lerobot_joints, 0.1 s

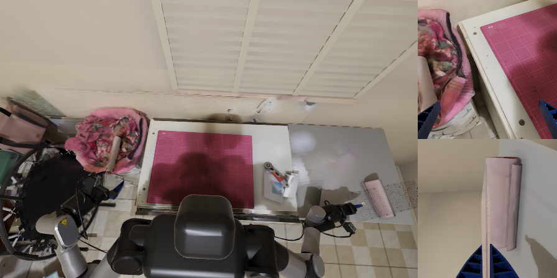R joints 15 -48 -11 -72 -134 -46 -62, 201 -832 71, 25 -96 -15, -3 15 -99, 4. L joints 34 38 71 -130 -75 -82 -55, 244 416 229, 75 -31 -59, -38 -93 1, 102. Camera 54 -29 1178, 40 1 -92, 5 -100 1
{"right_j1.pos": 15.1, "right_j2.pos": -48.3, "right_j3.pos": -10.7, "right_j4.pos": -71.5, "right_j5.pos": -134.3, "right_j6.pos": -45.9, "right_j7.pos": -62.3, "right_grip.pos": 4, "left_j1.pos": 34.3, "left_j2.pos": 38.3, "left_j3.pos": 71.1, "left_j4.pos": -129.7, "left_j5.pos": -75.0, "left_j6.pos": -81.5, "left_j7.pos": -55.1, "left_grip.pos": 100}

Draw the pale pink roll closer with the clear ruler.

{"right_j1.pos": 17.7, "right_j2.pos": -46.9, "right_j3.pos": -10.6, "right_j4.pos": -76.7, "right_j5.pos": -135.2, "right_j6.pos": -48.5, "right_j7.pos": -63.9, "right_grip.pos": 0, "left_j1.pos": 34.3, "left_j2.pos": 38.3, "left_j3.pos": 71.1, "left_j4.pos": -129.7, "left_j5.pos": -75.0, "left_j6.pos": -81.5, "left_j7.pos": -55.1, "left_grip.pos": 100}
